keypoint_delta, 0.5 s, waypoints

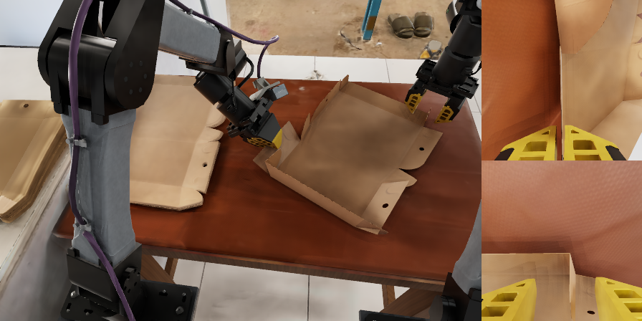R 340 510 467, -12 99 -11, 78 2 -63, 39. L 29 514 410, 67 67 -34, 53 -74 -42, 1. Camera 542, -6 81 58, 100 8 0

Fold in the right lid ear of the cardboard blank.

R502499499503501500510498495 L500501500496505500500498496
